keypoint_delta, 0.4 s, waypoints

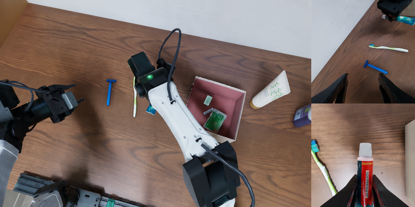R 14 669 286, 15 93 35, 92 0 -39, 22. L -241 554 230, 61 47 63, 41 49 -77, 45. Camera 760, 0 94 34, 100 0 0

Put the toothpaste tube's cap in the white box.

R552464499441510435431514489 L538494517524500440564484452
